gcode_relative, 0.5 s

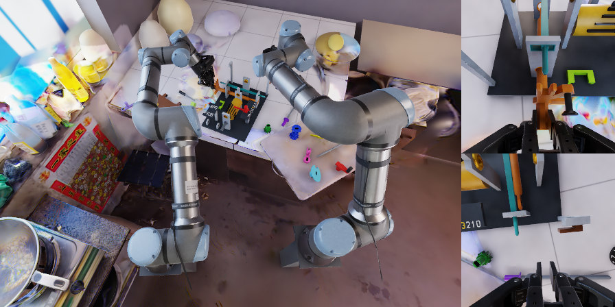R 715 -231 153, 1 -1 -100, 84 -55 1, 15. L 834 92 48, -19 -46 -87, -89 45 -5, 18. Camera -122 18 1068, 47 0 -89, -4 -100 -2

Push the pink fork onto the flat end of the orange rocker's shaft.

T1 G91 G1 X0.0 Y0.0 Z0.0 A0.0 B0.0 C0.0 S15.9
T2 G91 G1 X-4.4 Y-8.5 Z-0.1 A0.0 B0.0 C0.0 S0.0
